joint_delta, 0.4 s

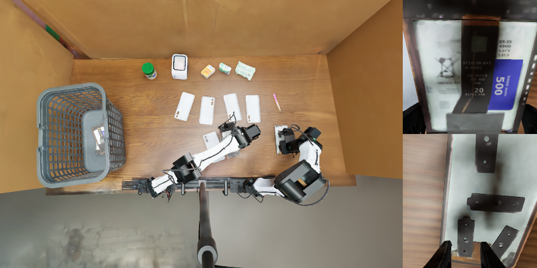R joints -45 101 58 -48 -2 -55, 210 -451 34, 3 1 -100, 17 -98 -1, 24. L joints -60 136 122 -77 -2 -77, 230 -151 90, 3 2 -100, 25 -97 -1, 76. Camera 141 1 1019, 15 0 -99, 0 -100 0

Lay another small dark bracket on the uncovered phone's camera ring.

R493522506500501523501 L484585574506518465493
